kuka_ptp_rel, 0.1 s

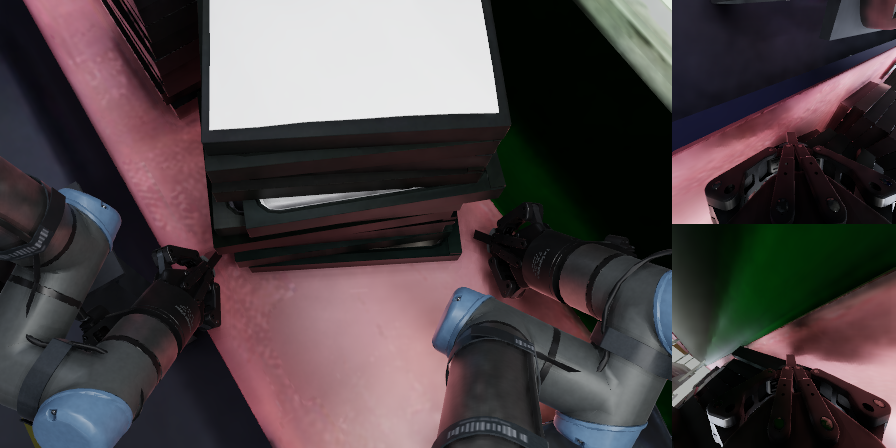R joints -58 -126 -110 -15 127 73, 524 26 26, -9 65 -75, -60 -64 -48, 0. L joints -142 -98 -161 -14 139 -223, 191 197 28, 57 49 -66, -2 81 59, 0. Camera 219 -84 831, 17 28 -95, 85 -53 0

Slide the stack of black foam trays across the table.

R: PTP_REL {A1 0.02, A2 -0.17, A3 -0.06, A4 0.64, A5 0.11, A6 0.41}
L: PTP_REL {A1 -0.21, A2 -0.66, A3 0.18, A4 -0.11, A5 0.32, A6 -0.75}
L: GRIP(0.2)
